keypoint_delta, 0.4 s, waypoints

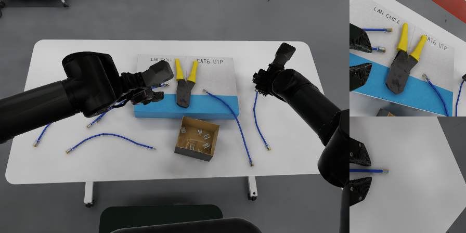R 409 849 528, 29 84 46, 85 0 -52, 21. L -6 742 422, 42 79 45, 39 29 -87, 20. Camera 862, 6 92 40, 100 -6 0

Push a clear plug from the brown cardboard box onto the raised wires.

R500501499517501489482501511 L531501460498498511479501512
